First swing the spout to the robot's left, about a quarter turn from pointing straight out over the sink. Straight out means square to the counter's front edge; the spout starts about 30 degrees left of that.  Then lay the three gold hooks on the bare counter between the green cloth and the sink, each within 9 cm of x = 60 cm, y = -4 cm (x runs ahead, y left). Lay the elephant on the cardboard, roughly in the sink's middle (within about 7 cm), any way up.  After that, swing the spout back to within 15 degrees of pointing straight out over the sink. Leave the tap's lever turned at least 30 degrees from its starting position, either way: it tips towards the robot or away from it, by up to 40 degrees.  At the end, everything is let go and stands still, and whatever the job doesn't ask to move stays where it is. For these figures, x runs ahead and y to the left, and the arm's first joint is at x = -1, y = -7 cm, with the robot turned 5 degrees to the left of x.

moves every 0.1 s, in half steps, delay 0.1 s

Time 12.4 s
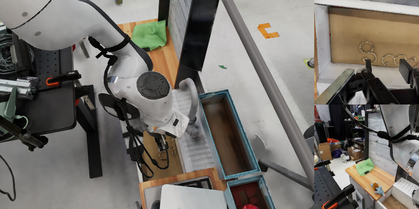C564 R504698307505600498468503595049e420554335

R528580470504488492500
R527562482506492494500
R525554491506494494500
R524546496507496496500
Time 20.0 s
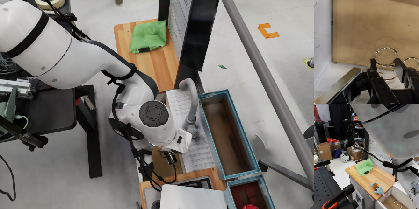C564 R514714303515599500462506592036e418577331

R423432609514502503490
R420440618514504503490
R441434599511504498490
R465414588509506492490
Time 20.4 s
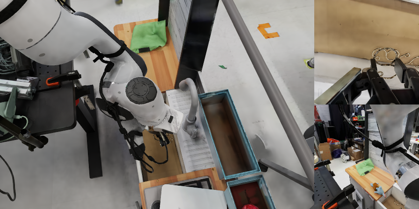C564 R505704317515599505460501592036e419557332

R485422558506506491490
R496438534504508495490
R504458514502508496490
R513472506502508496490
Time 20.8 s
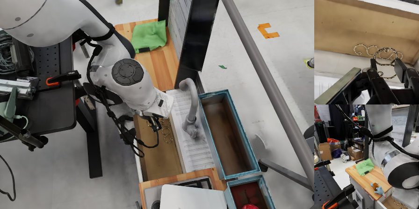C564 R500697326517598507460500592036e418547333

R518480502502508496490
R523482502502508496490
R521484503502506496490
R517486503
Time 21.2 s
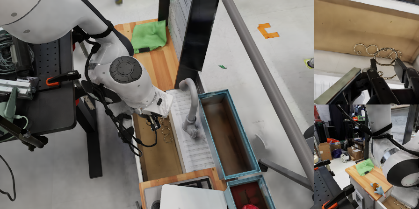C564 R500695326517598507462500592036e417545333

R512492504
R507498500
R504502499
R502504499
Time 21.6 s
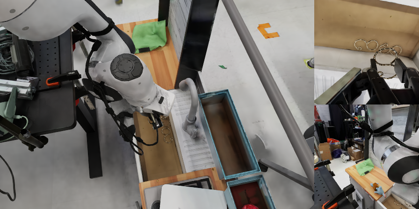C564 R502693326519598508463500593035e417544333

R502504499
R502504499
R503504501
R503504501
R503504501
R502504499
R502504499
R502504521
R504506543
R504504567
R503504584
R504502593
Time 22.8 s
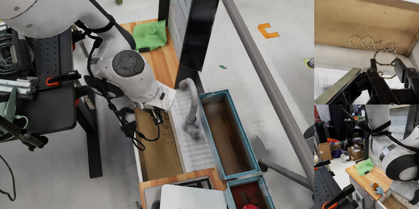C564 R503694332519598509463499593035e418544335

R501502593
R498500588
R495500580
R490500576494502499490
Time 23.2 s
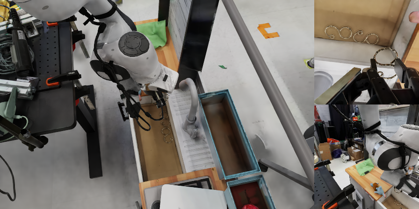C564 R505694348518598510462497593035e420545343

R488498573494502499490
R484496573494502499490
R484494573494502499490
R484494573494502499490
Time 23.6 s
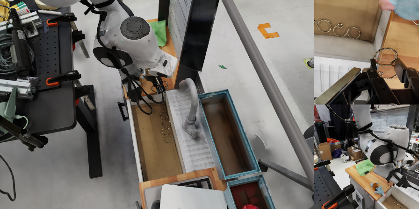C564 R505695361518598511462497593035e422545350

R485492575492502498490
R492490575492502498490
R499490578493502497490
R506488578494502499490
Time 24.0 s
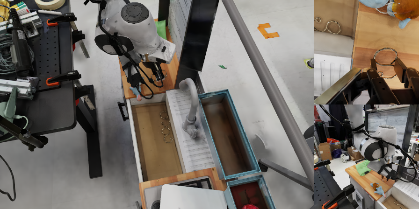C564 R504695375518598510462497593035e423545359

R512488569494502499490
R514488546494502499490
R511506531494502499490
R505520518494502502490
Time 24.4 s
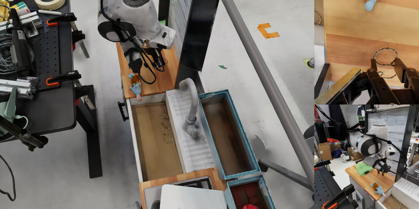C564 R505694387519598510462498593035e423545367

R503530512494502502490
R503532508
R502532503
R504528499
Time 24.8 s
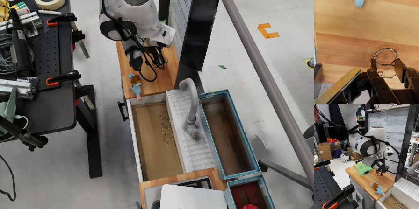C564 R505697390519598510463498593035e423547370

R505526497
R506520494
R506520494
R504520495
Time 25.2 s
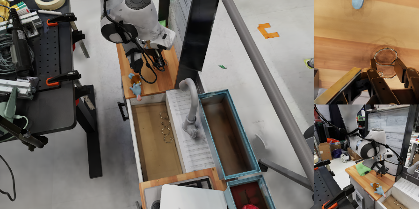C564 R505700390519598510463498593035e424550370

R505518497
R503512498
R503510498
R501510497
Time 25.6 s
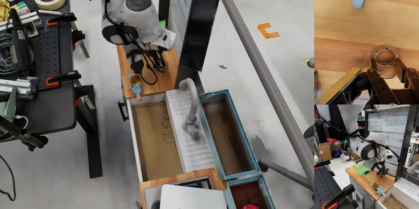C564 R506702390519598510463498593035e424552370

R499508496
R499508496496500501514
R498508497496500501514
R498508497496500501514
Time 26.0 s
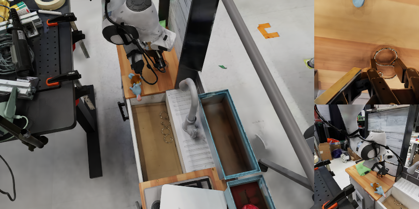C564 R506702390519598509463499593038e424552370

R498506497497500499508
hold
hold
hold
